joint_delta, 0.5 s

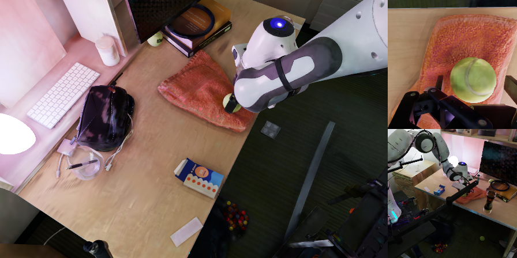R joints -8 51 1 -103 9 162 -34, 655 -78 75, 13 4 -99, -29 96 1, 87. Camera 413 351 804, 32 -32 -89, -69 -72 1

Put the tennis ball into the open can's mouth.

R502512499511500503503500
